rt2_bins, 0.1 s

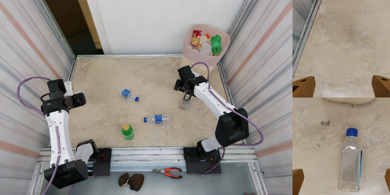R 344 -240 159, 47 -18 -86, -37 -93 0, 92. L 231 377 238, 54 17 -83, 30 -95 0, 63. Camera -166 0 962, 49 0 -87, -1 -100 -1

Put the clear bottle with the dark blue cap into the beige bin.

0 127 128 124 128 128 128 0 128 128 128 128 128 128 79
